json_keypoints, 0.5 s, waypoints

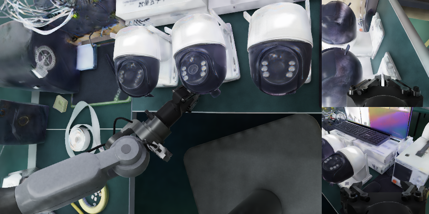R 292 -448 190, 74 31 -60, 38 -92 -1, 89. L 407 -116 28, 47 -81 -36, -19 31 -93, 7. Camera 209 -290 693, 22 44 -87, -27 -83 -49
{"right": {"points": [203.3, -485.5, 261.1, 271.2, -397.6, 190.0, 313.1, -498.7, 189.3]}, "left": {"points": [351.2, -19.2, 71.4, 404.8, -111.7, 15.2, 410.0, -120.1, 40.6]}}

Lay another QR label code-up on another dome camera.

{"left": {"points": [344.4, -7.6, 72.9, 398.3, -100.4, 17.6, 403.1, -108.4, 41.9]}}
